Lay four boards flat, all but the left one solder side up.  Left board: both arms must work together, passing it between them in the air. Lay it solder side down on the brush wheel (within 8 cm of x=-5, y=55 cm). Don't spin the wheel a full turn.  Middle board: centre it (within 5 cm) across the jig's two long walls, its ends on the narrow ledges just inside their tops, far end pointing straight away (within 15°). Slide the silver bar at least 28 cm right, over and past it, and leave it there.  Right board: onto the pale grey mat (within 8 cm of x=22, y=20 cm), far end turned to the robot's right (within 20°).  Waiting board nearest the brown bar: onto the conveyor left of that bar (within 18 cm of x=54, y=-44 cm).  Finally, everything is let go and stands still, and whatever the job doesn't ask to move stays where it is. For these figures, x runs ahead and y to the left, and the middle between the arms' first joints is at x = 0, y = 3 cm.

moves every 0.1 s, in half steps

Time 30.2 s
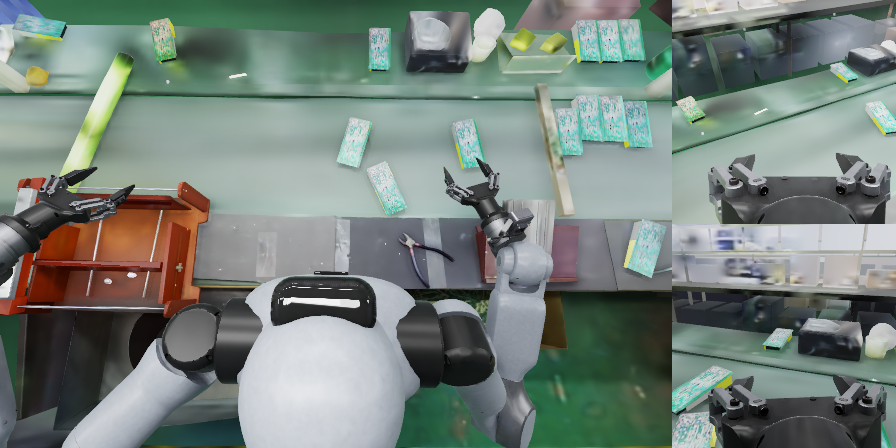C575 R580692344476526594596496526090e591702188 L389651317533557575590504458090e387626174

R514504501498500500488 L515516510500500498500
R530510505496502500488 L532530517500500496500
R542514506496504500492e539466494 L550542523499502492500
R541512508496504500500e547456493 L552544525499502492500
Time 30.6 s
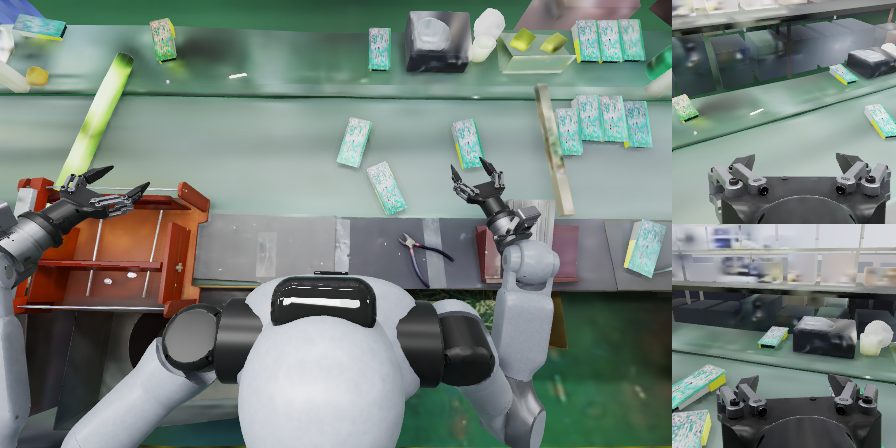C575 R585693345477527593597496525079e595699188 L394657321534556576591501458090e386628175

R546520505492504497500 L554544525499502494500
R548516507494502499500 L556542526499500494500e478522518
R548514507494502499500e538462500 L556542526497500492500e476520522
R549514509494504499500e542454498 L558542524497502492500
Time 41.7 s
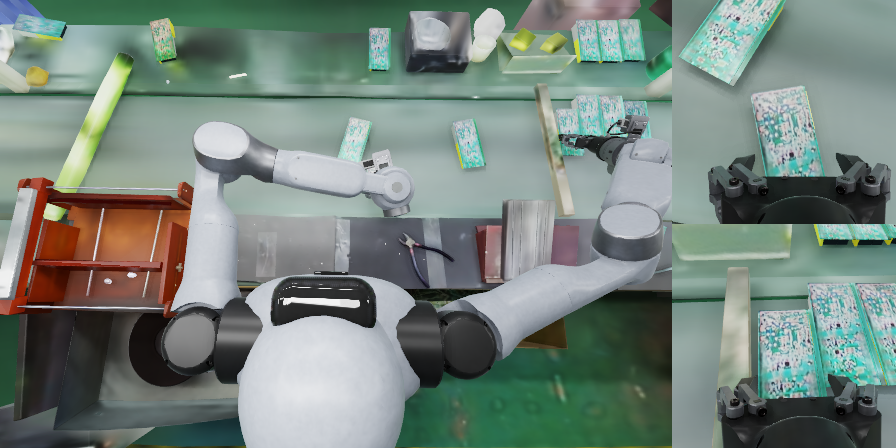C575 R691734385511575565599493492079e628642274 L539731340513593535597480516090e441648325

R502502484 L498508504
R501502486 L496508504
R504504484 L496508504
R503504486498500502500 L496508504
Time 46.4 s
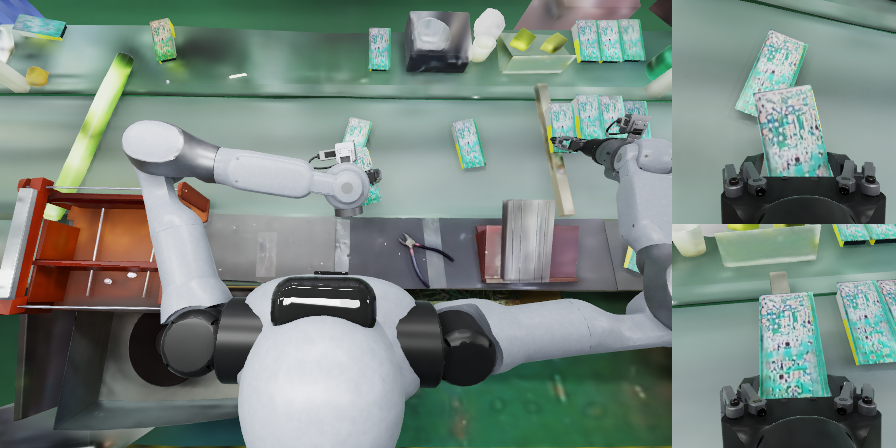C575 R671720374508578562599497490074e635634247 L518716344519588544598478500071e414638320

R421492502502502502490 L449496503508512501490
R421494502504502502490 L449496503508510501490
R426502501502502500490 L449498503506510503490
R428512499502502502490e501502486 L450498501506510503490
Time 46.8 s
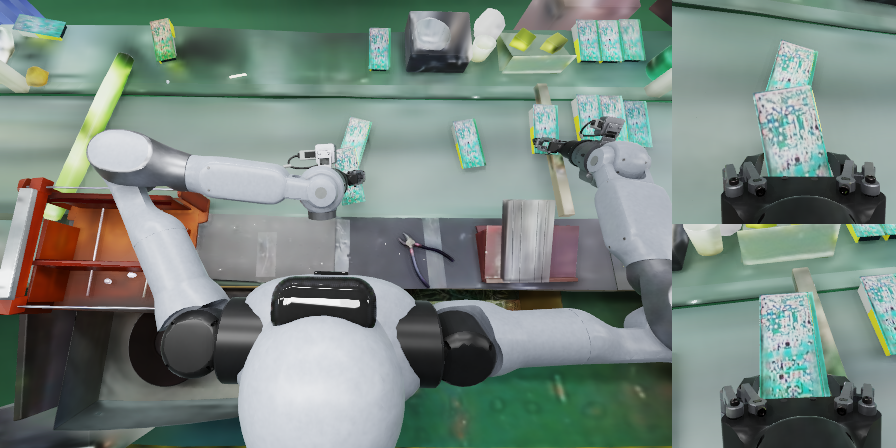C575 R658721374510577562599498487074e636637241 L507715345522586547597479491071e402637314

R432520501502502502490 L449496505506508501490
R438530496 L450496501504510500490e442482460
R440536494500502500490 L450494501504510502490e442482456
R444536494 L447492503504508502490
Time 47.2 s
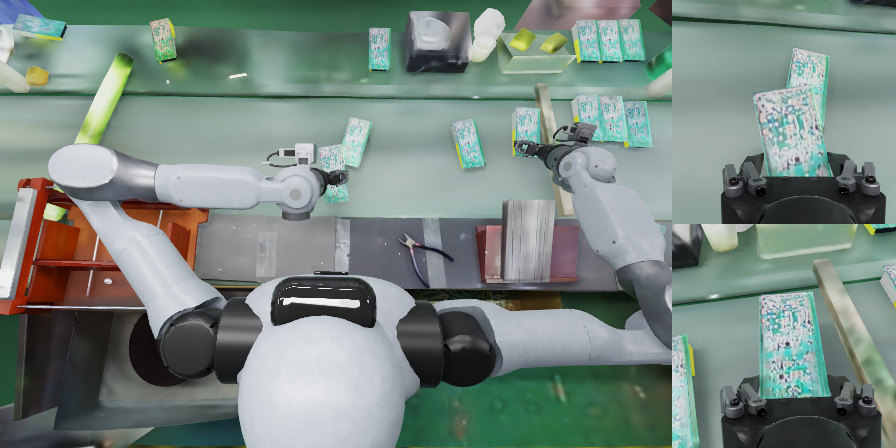C575 R647727373511577563599499484074e636637240 L497714345525584548597480484071e390634305

R454536493 L450492499502508500490
R466530497498500500490 L448492499502506502490
R482528498 L450490499502506502490
R490524499 L452488499502506502490
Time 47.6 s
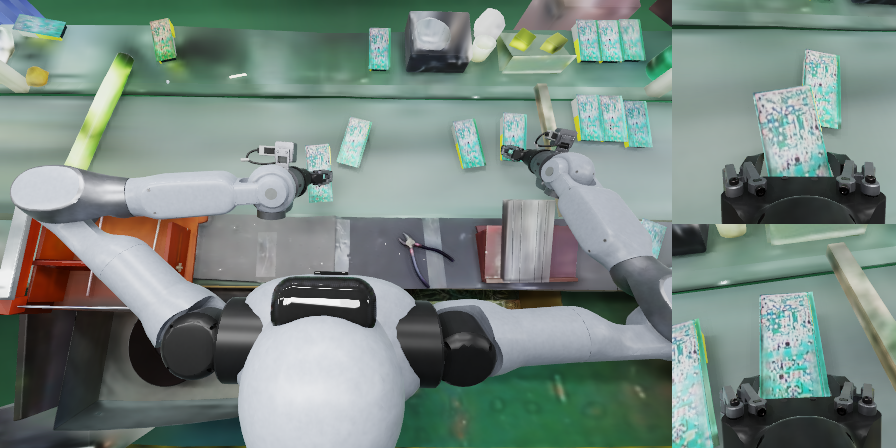C575 R641732373511577563599499484074e636636242 L488712345526584547596481479071e380633296

R496520498 L450488499500506502490
R500516498 L452488497500506502490
R500510500500500500517 L450486497500504502490
R500504500500500500517 L452484493498504500490
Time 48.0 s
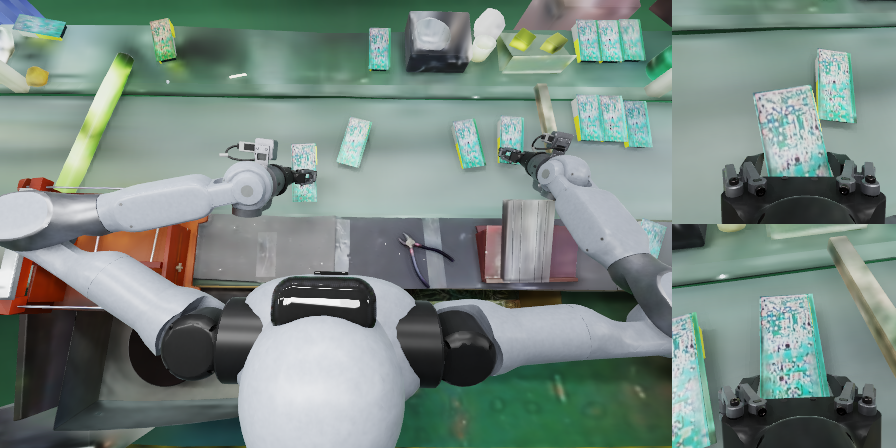C575 R641735373512577563599499484081e636635244 L477709344527585545595483475071e370633283

R498502500500500500513 L452482495498504500490
L452482495498504502490
R498478500 L454480493
R498454498 L454478493500502500490
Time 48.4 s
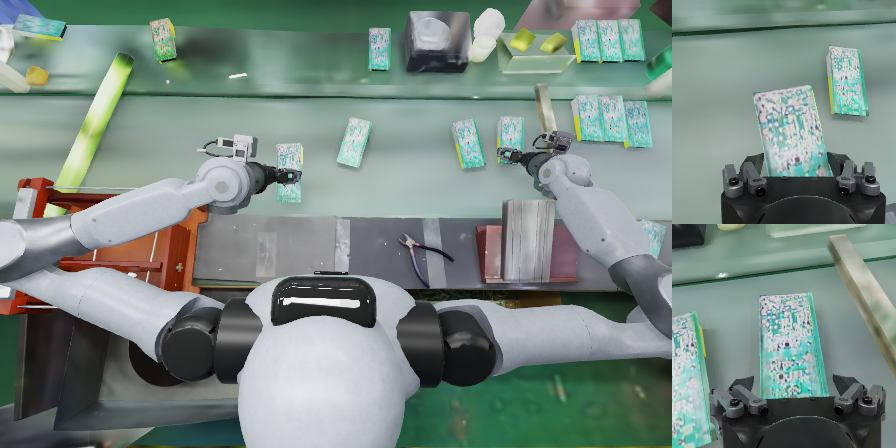C575 R641734372511578562599499483089e636636243 L468706343528586543595483473071e364634272

R491440513503488492500 L457480492498504500490
R482446520504474484500 L457478492
R476464520502468482500 L454476493498502500490
R478476518502468482500 L455476491
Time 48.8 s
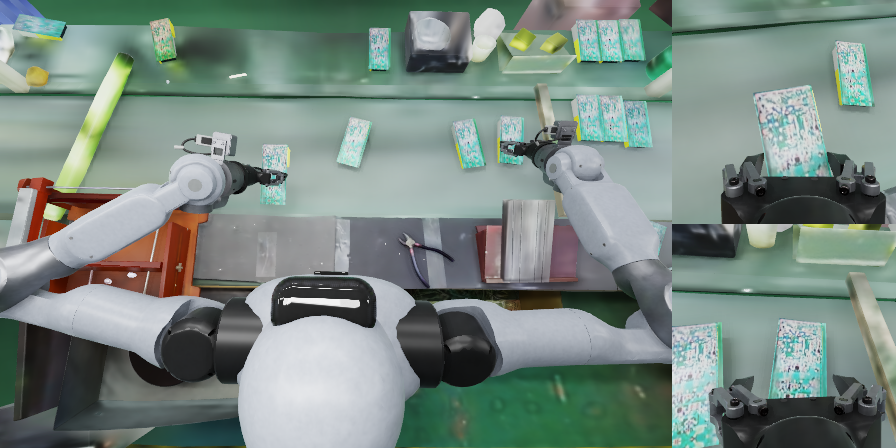C575 R637724375508576565599488502089e636636241 L457701340529587541594483470071e360635259

R479484514502468480500 L454476493498500502490
R481488512500468480500e497476512 L463480492
R487496507499482490500e497476512 L472486497
R493492505501482488500 L469486493498502500490
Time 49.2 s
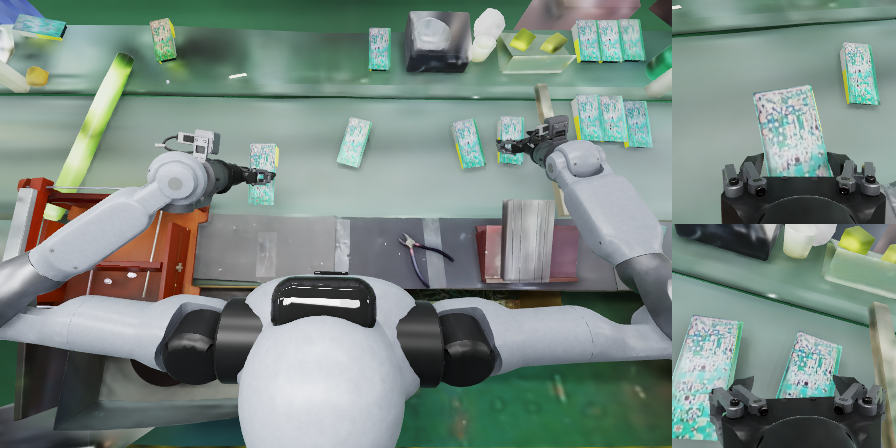C575 R634721378504575567595476521089e635633243 L452698338529587540594483470071e359630250

R487496505502472482500 L457480490e525344434
R481494506502468480500 L435476486496500504490e539328415
R481494504500468480500 L413470485498496504490e550330398
R482492502500468480500 L403466484498492504490e559348393
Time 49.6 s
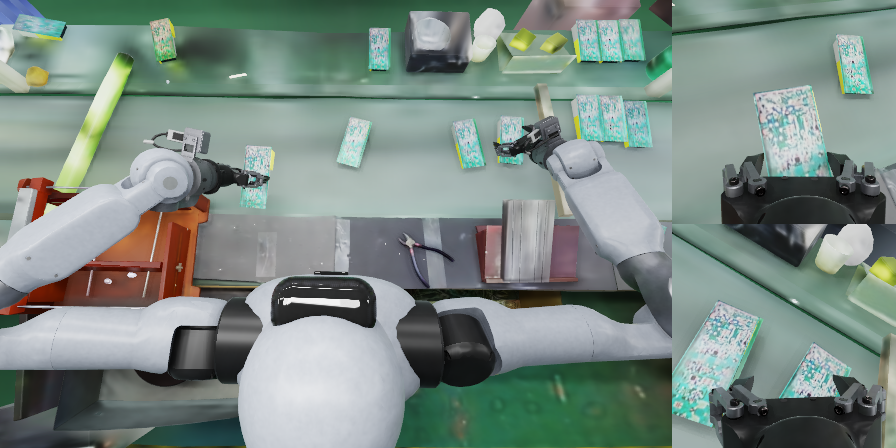C575 R630720379499574568583463542089e635631243 L446694335530588536592482466071e364607241

R484492502502468480500 L409470485498490504490e561382408
R484494498502468480500e498482504 L431476487498494504490
R484496496500468480500e497482506 L447480485
R484494496500468480500 L447480487e554434457
